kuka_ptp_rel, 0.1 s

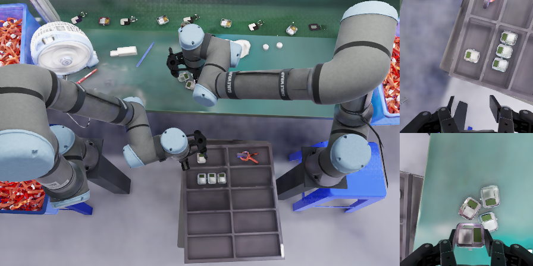R joints -17 -113 -101 -58 83 -30, 332 29 78, 11 -7 -99, 97 22 9, 49. L joints -160 -100 -141 -26 95 -1, 28 77 -7, 11 -3 -99, -93 -36 -9, 60. Camera -266 11 1134, 32 0 -95, 4 -100 1

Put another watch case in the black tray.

R: PTP_REL {A1 1.82, A2 3.36, A3 -5.11, A4 3.74, A5 0.75, A6 2.28}
R: GRIP(34.6)
L: PTP_REL {A1 2.60, A2 4.21, A3 -0.85, A4 -2.15, A5 0.50, A6 -0.54}
L: GRIP(60.0)
